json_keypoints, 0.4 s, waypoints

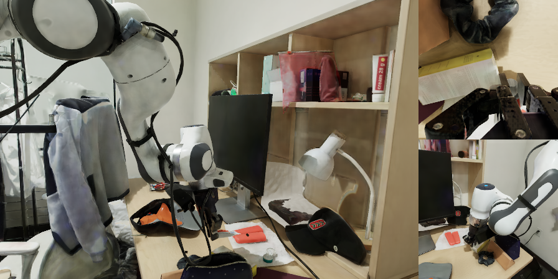R 647 104 75, 20 -2 -98, 10 99 0, 17. Camera 234 -495 472, 54 83 -14, 84 -55 2
{"arm": {"points": [622.3, 105.9, 192.5, 644.9, 85.5, 74.9, 648.6, 122.0, 75.0]}}

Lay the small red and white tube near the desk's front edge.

{"arm": {"points": [457.1, 120.3, 181.6, 486.2, 115.0, 64.8, 480.9, 137.5, 64.7]}}
